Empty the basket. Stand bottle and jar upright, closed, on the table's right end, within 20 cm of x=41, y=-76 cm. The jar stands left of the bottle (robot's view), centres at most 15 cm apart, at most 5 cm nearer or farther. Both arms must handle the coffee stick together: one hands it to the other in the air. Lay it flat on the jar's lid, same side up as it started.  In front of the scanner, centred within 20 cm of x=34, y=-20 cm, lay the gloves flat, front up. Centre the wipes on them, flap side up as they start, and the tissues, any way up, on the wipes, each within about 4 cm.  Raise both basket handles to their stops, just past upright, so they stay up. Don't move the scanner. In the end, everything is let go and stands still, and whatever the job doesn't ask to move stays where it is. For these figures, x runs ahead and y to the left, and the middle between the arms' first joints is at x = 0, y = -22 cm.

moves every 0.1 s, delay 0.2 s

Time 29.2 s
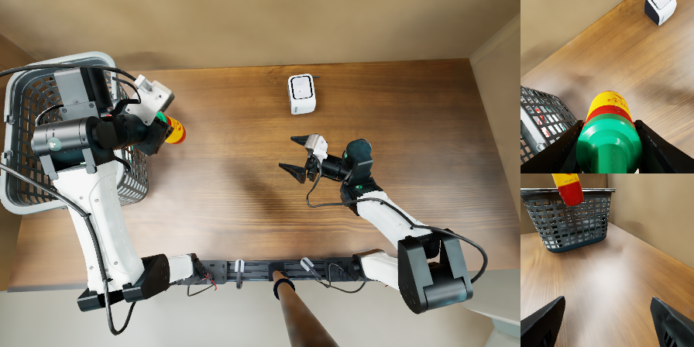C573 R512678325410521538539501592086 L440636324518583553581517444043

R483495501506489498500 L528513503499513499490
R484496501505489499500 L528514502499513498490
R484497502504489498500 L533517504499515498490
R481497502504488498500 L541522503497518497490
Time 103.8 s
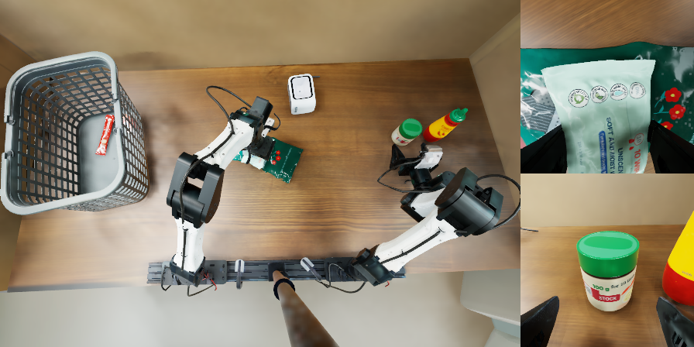C573 R621715344494522597600503505098 L491719342511599509591494458068

L504497505
L504497505
L504497505
L503497505
L503497504
L503497504
L503497504
L502497503
L501498502
L500498501
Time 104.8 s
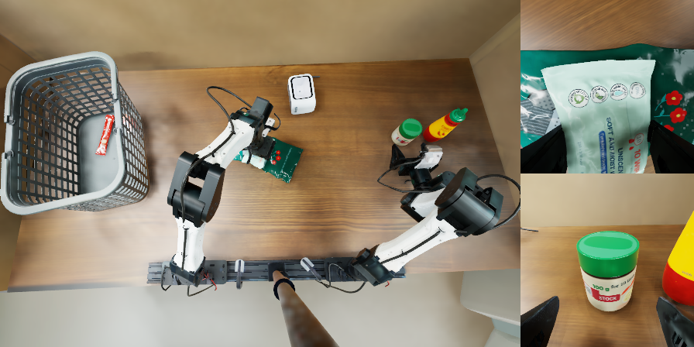C573 R621715344494522597600503505098 L492720342512599510591493458068

L500498501
L500498501
L500498501
L500498501
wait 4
L499499500500500500531
L499499500500500500531
L499499500500500500516
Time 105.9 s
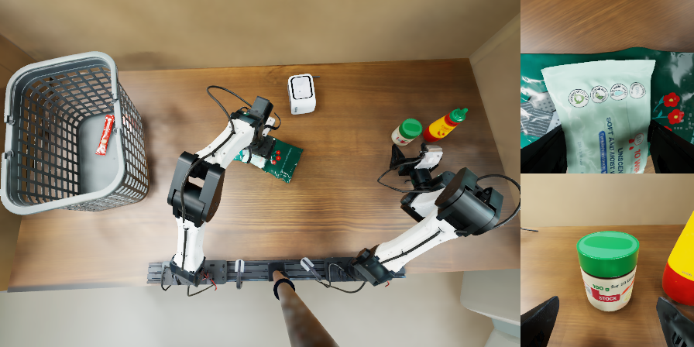C573 R621715344494522597600503505098 L492719343513599510591493458075

hold
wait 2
L493478500501499500500
L486457499502498499500
L472443501506495498500
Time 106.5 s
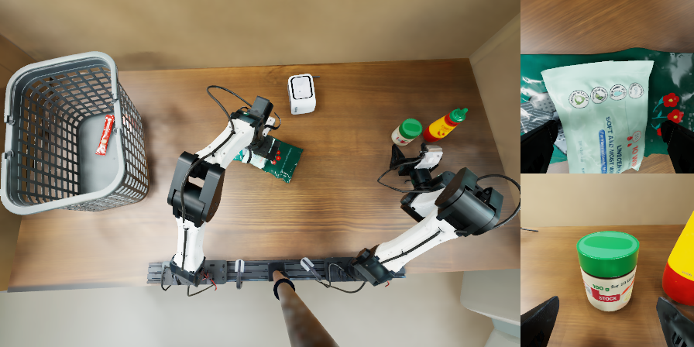C573 R621715344494522597600503505098 L492719342512599509591493458098

L460432506511492496500
L448433506512490496500
L443443498509491497500
L443454491506492499500
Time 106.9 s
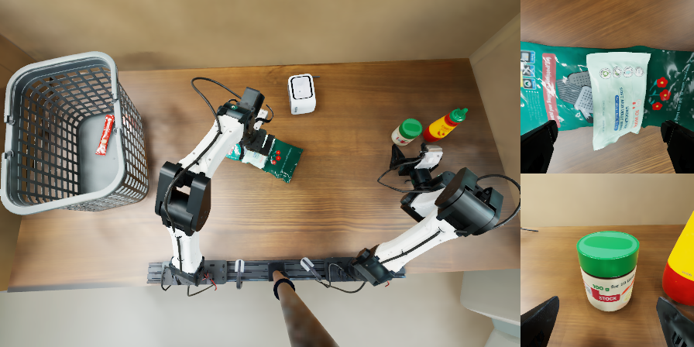C573 R621715344494522597600503505098 L483700344514597518593493465098

L445457490505493499500
L447456490505493498500
L447453492506493497500
L448448496509493497500
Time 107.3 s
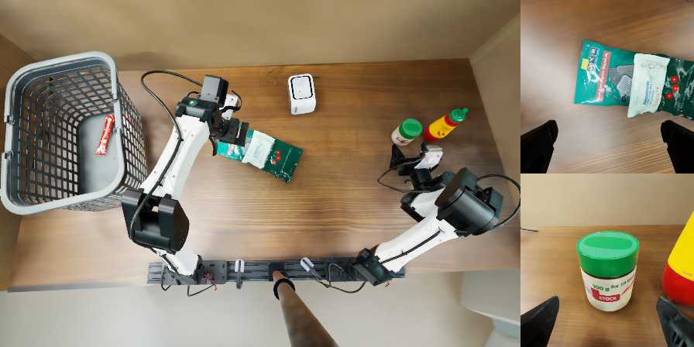C573 R621715344494522597600503505098 L467686342513596524597493475098

L449443498511493497500
L450442497511494497500
L450443496510494497500
L450445496510494498500
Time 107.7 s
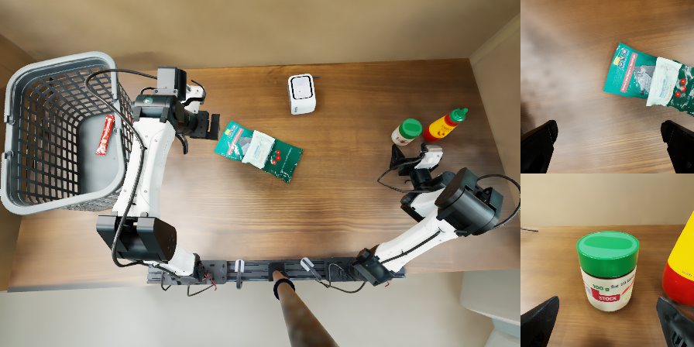C573 R621715344494522597600503505098 L449672341512594531599492486098

L450447496510494498500
L448451496510494497500
L446458498509494497500
L450476500506496496500
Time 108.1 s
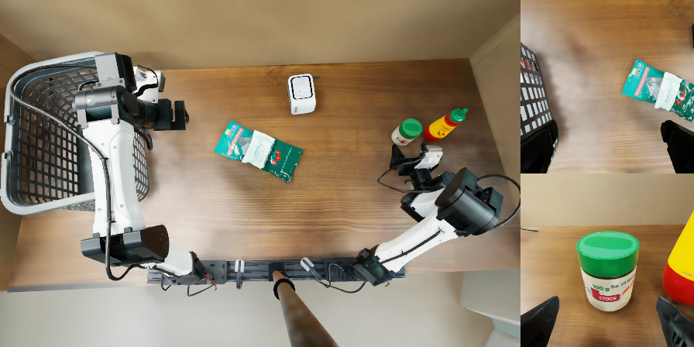C573 R621715344494522597600503505098 L429650338510589544599490498098

L456490501505497496500
L460496499504498496500
L473497499503500497500
L472500499503499497500
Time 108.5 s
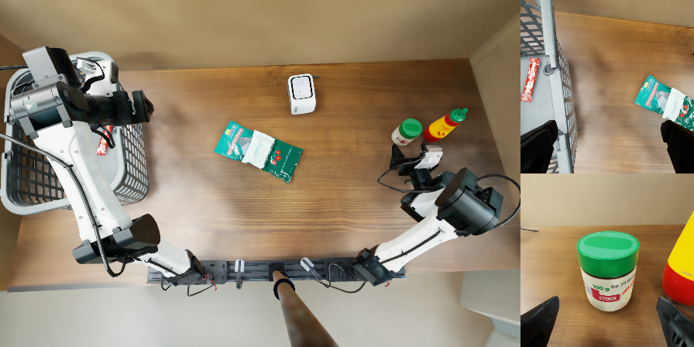C573 R621715344494522597600503505098 L414643338508586550599487505098

L468504499503499496500
L458508497503497495500
L468507499502499496500
L470509500503499496500
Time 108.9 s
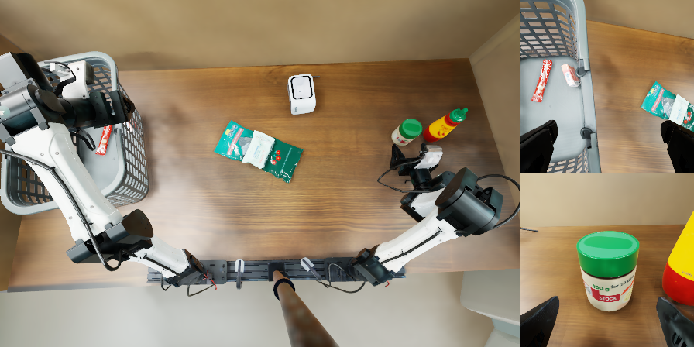C573 R621715344494522597600503505098 L403642337508584554598484510098

L469510500503499495500
L460512499504497495500
L469512501503499496500
L472516504502499496500
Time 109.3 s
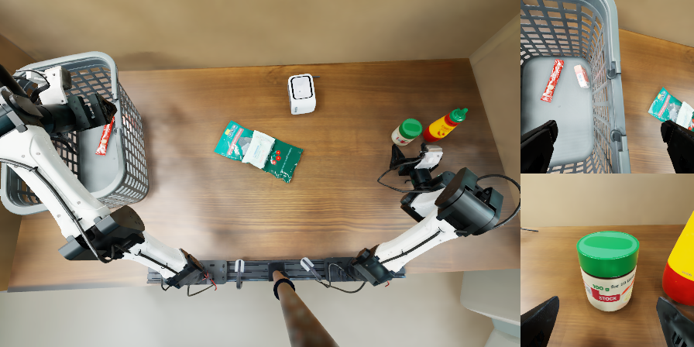C573 R621715344494522597600503505098 L392644336509582557597480514098

L471518507503499496500
L464524508503498495500
L473521505501499495500
L482526508500499496500
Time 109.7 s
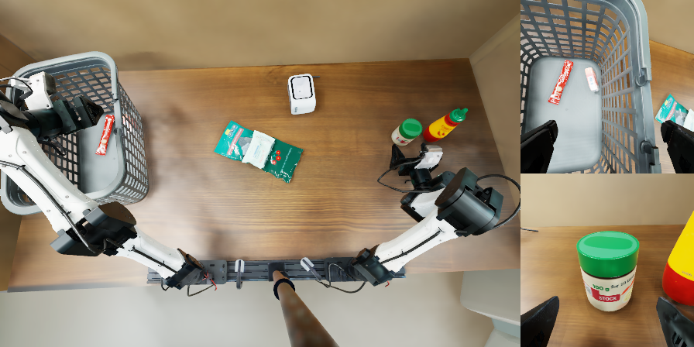C573 R621715344494522597600503505098 L381649337509580559595476518098

L487529513500499496500
L489539514499499494500
L493537509497499493500
L497544510495498491500
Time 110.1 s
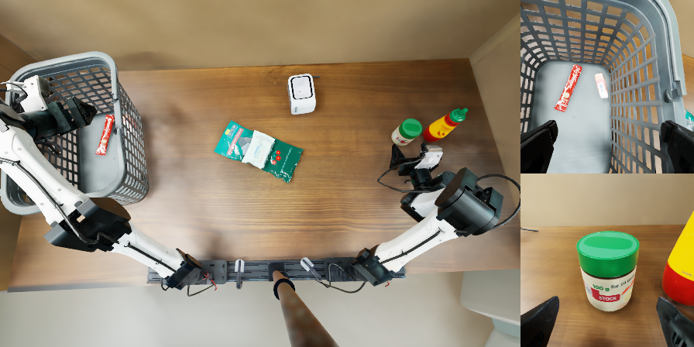C573 R621715344494522597600503505098 L374655341509579561595475519098

L498546513495498492500
L499551515495497491500
L502544511494498492500
L505545511494498492500
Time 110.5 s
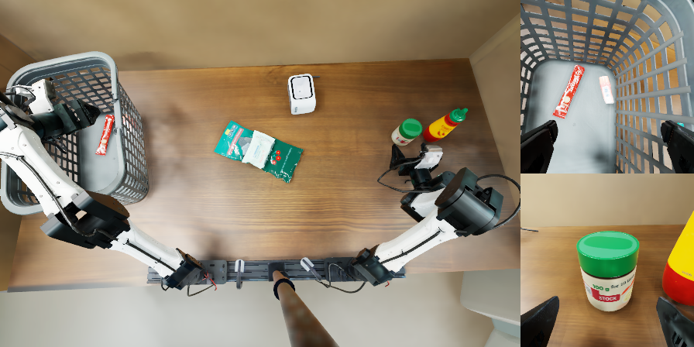C573 R621715344494522597600503505098 L371664345510579560594472522098

L504546514495498493500
L504551514494498492500
L504548510493498492500
L504544508493498493500
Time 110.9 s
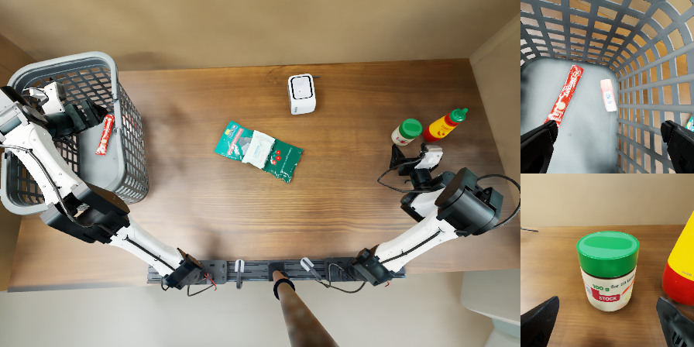C573 R621715344494522597600503505098 L370674350512580559592469523098

L504537507494498495500
L504534506495498495500
L504534504495498495500
L503533502494498495500
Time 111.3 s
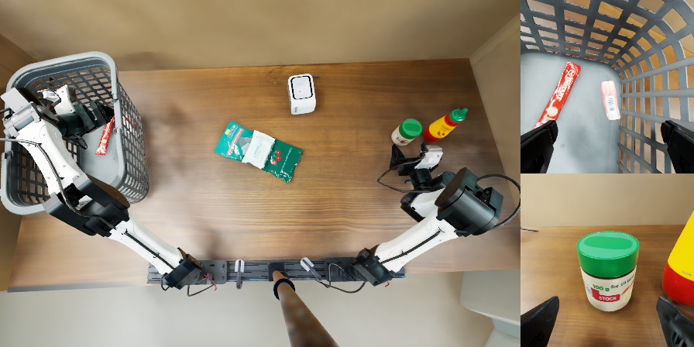C573 R621715344494522597600503505098 L371683355515581557590466525098

L503530501494499496500
L503528501495499496500
L503524502496499497500
L502521502496499498500
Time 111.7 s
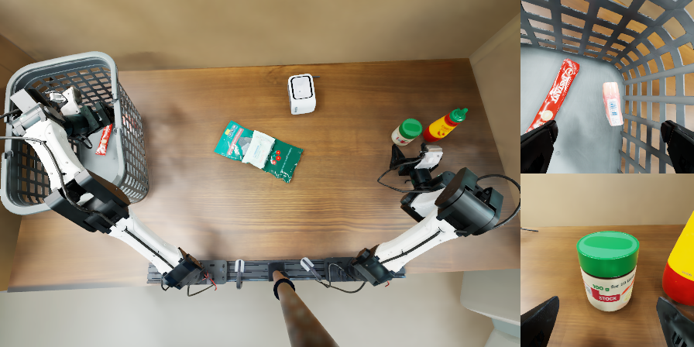C573 R621715344494522597600503505098 L371689356516582555589464527098

L503523501496499497500
L502521501496499498500
L502518500497499498500
L502516499497499498500
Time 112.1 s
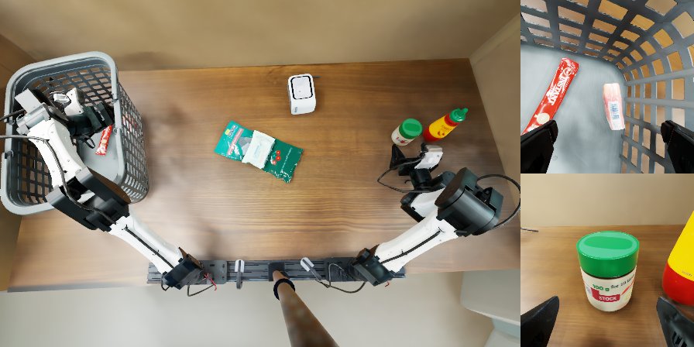C573 R621715344494522597600503505098 L371691357517582555589463528098

L503516498497500498500
L503516497496500498500
L503516497496500498500
L503515497497500498500
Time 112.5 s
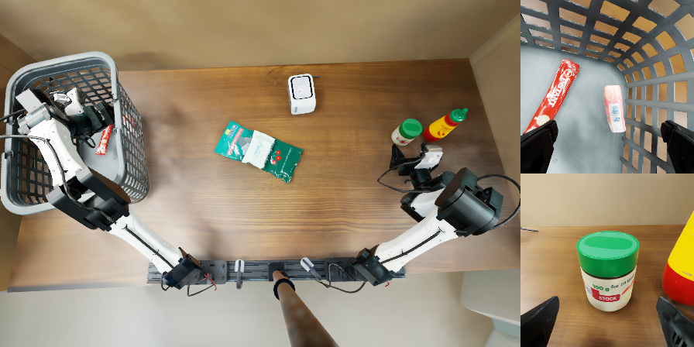C573 R621715344494522597600503505098 L371692358516582555589463528098

L503512497497500498500
L501506499
hold
hold
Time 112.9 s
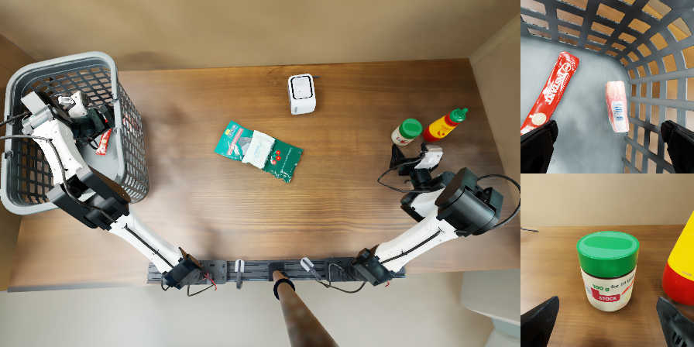C573 R621715344494522597600503505098 L371695357518583553588462529098

L500497500
L500497500
L500497500
L499497501
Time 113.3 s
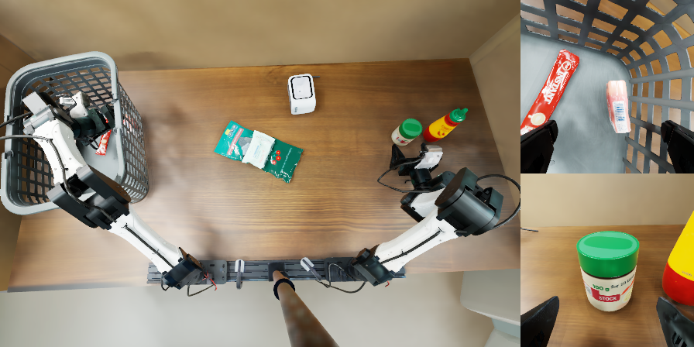C573 R621715344494522597600503505098 L372696357518583552588462530098

L499497501
L499497501
L499497501
L499497501
L499497501
L499497501
L499498501
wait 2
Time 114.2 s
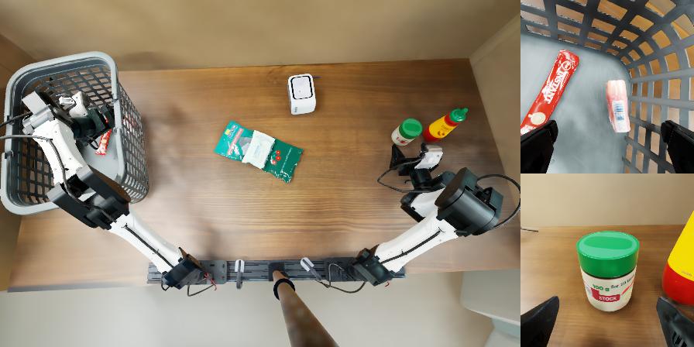C573 R621715344494522597600503505098 L371696357518583552588462530098

hold
hold
L505506507501499499495
L511511514502497499495
L515519518501496498492
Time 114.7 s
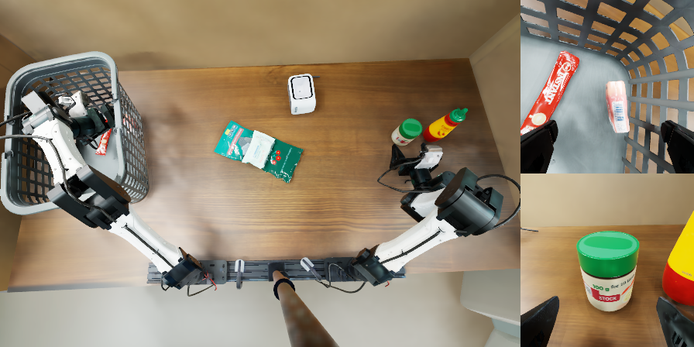C573 R621715344494522597600503505098 L371695357518583553588462530097

L520526513498496495492
L513518506498496496492
L507523500498497497492
L503526497497497497492
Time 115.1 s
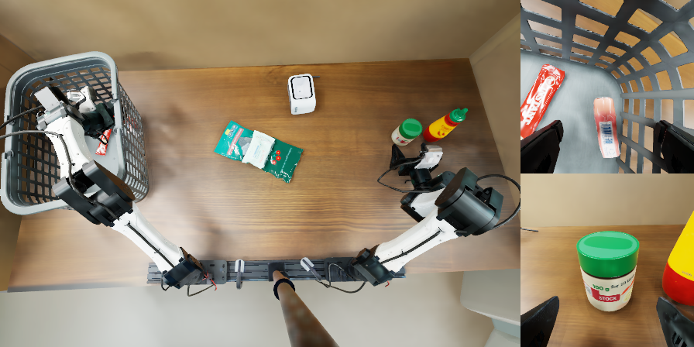C573 R621715344494522597600503505098 L376698365517581557587461530085

L503526497497498498492
L503521497497499498492
L504522496497499498492
L504522496497500498492
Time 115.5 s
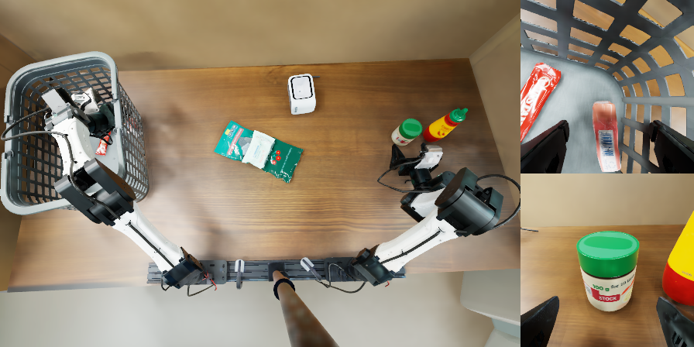C573 R621715344494522597600503505098 L375702366516580557586460532074

L505523496497500498492
L504523496497500499492
L505523496497500499492
L505523496497500498492
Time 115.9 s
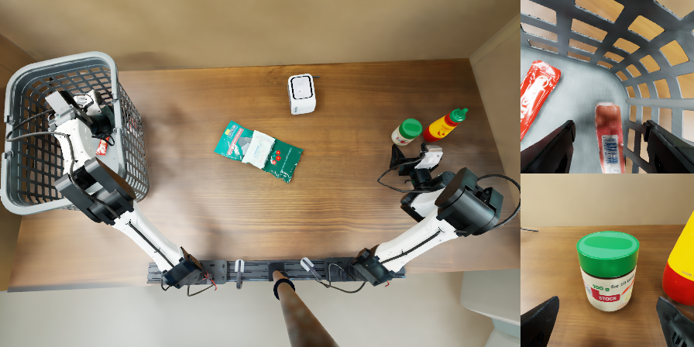C573 R621715344494522597600503505098 L375705366516580557586460532062

L504520496497500498493
L504517495497500498500
L504514495
L504513495
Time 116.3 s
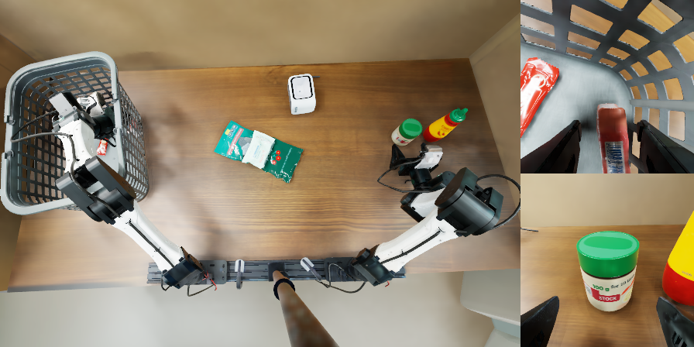C573 R621715344494522597600503505098 L376707366516581557586460532051

L504512495
L504512495
L503509496
L501506498
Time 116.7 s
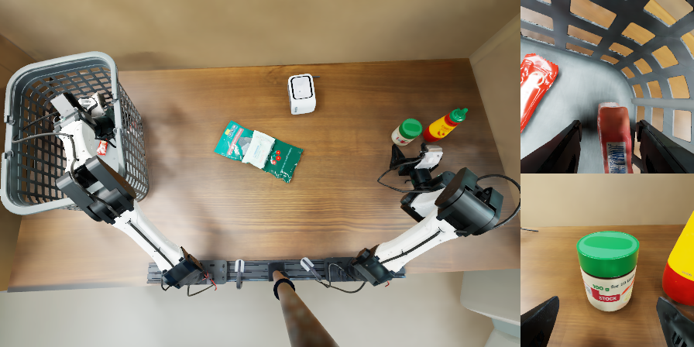C573 R621715344494522597600503505098 L376709366517581556586460532051

L501503499
L500502500
hold
hold
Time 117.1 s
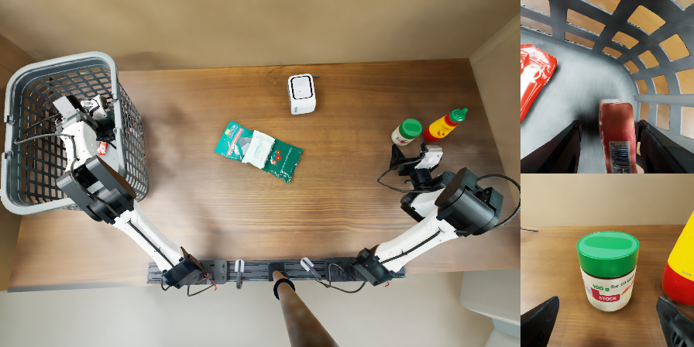C573 R621715344494522597600503505098 L377711365517582555585460533051

hold
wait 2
L500500500500500500495
L500499500500500500495
L500499500500500500494
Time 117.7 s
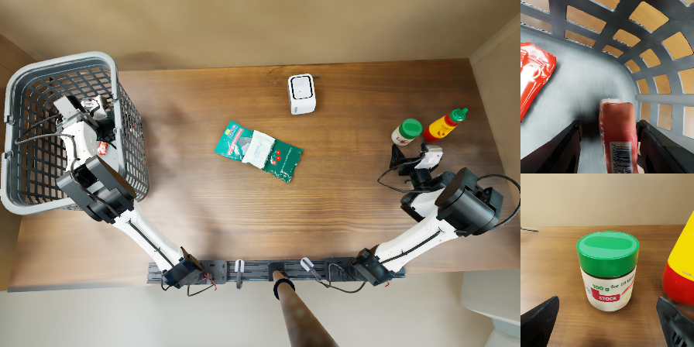C573 R621715344494522597600503505098 L377711365517582555585460533048

L500499500500500500494
L500499500500500500494
L500499500500500500494
L500499500500500500494
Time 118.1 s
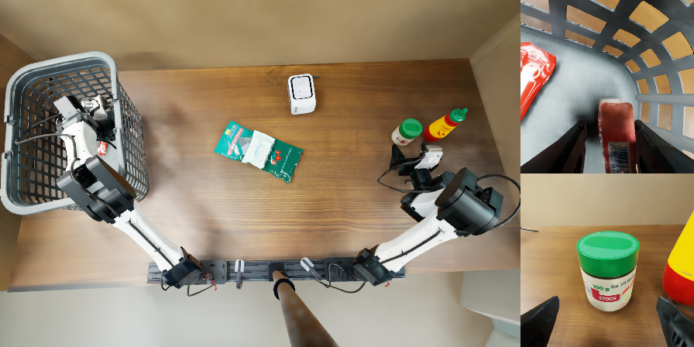C573 R621715344494522597600503505098 L377711365517582555585460533041

L499499500500500500494
L500499500500500500494
L499499500500500500494
L499499501500500500494
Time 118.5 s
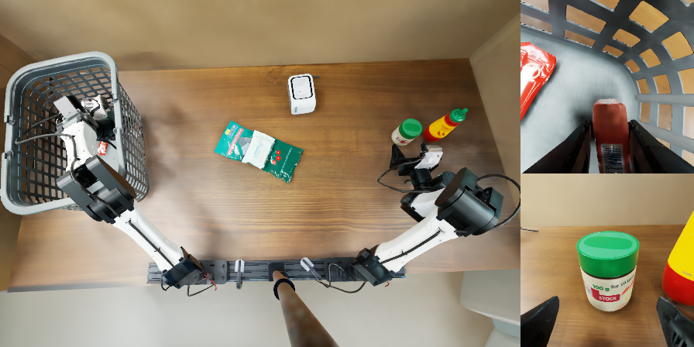C573 R621715344494522597600503505098 L377711365517582555585460533032

L499499501501500500494
L499499501501500500494
L499499501500500500494
L499499501501500500494
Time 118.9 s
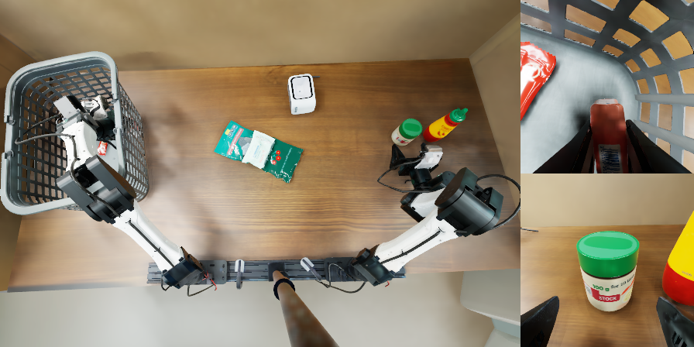C573 R621715344494522597600503505098 L377711365518582555585460533024

L499499501501500500494
L500499500501500500495
L500499500500500500495
L500499500500500500507
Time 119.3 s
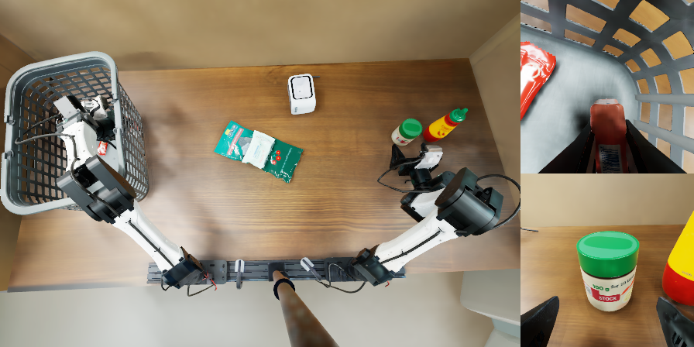C573 R621715344494522597600503505098 L377711365518582555585460533021

hold
L499488498502502502500
L499476495504504504500
L499453491507508507500
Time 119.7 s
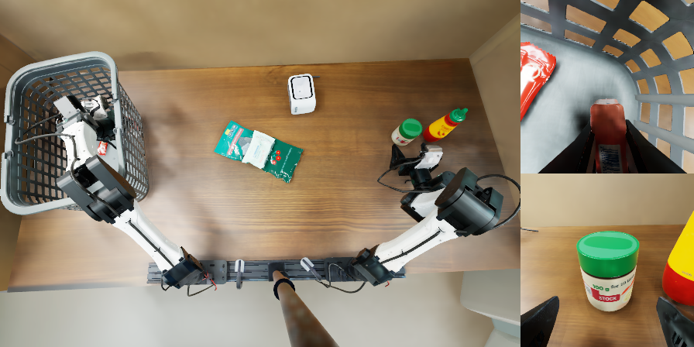C573 R621715344494522597600503505098 L377711365517582555585460533021

L501431487510511511500
L499410486514514514500
L496422490514511512500
L495423490514511512500
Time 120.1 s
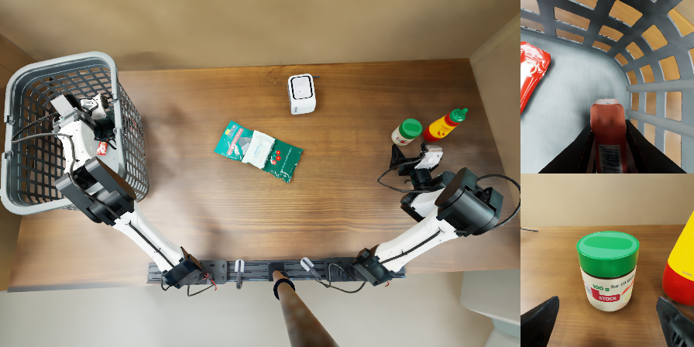C573 R621715344494522597600503505098 L379701362518581555589463525021

L497423488514513513500
L499412486516515515500
L497421491516511514500
L500416490517512515500
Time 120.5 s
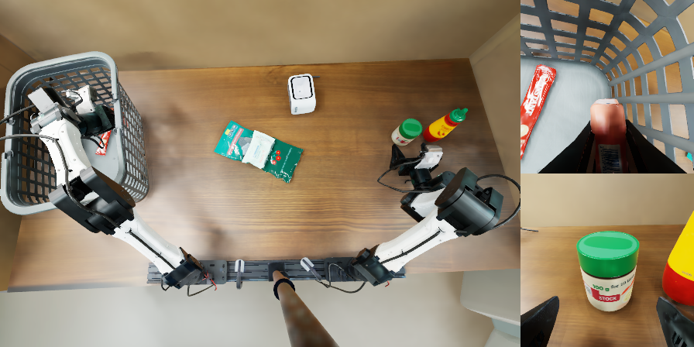C573 R621715344494522597600503505098 L378688359519579558593467515021

L504416486516514514500
L507410482517516516500
L504425487516512514500
L508422485517513515500
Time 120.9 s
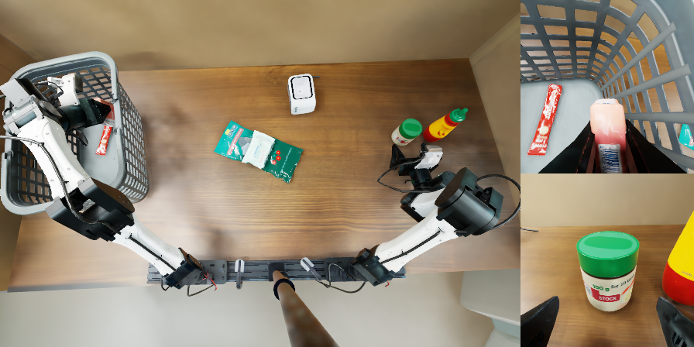C573 R621715344494522597600503505098 L379670356519575564597475501021

L519424481517516515500
L526421479519518517500
L537426480520520518500
L546431482519522519500
